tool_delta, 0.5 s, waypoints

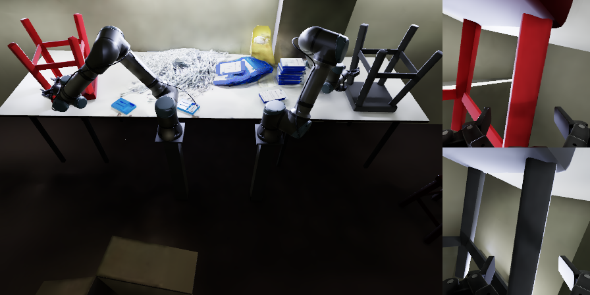R 886 1028 1580, 72 -1 69, -66 31 69, 88. L -1072 1035 1383, -86 -2 51, -49 31 -81, 87. Camera 1956, 1 76 65, 100 -1 0

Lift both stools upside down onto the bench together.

R499500425500501500500 L499499426500500500501
